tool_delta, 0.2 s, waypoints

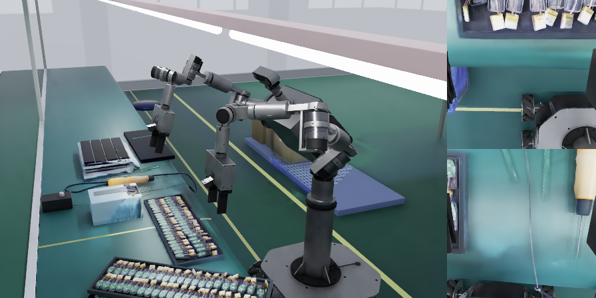R -277 620 1725, -25 96 -13, -41 1 91, 72. L -21 662 1294, -8 100 -3, -38 -1 93, 72. Base. Camera 820, 0 34 94, 100 0 0

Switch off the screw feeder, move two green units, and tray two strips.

R500500500500500500499 L500500500500500500501 B510503500
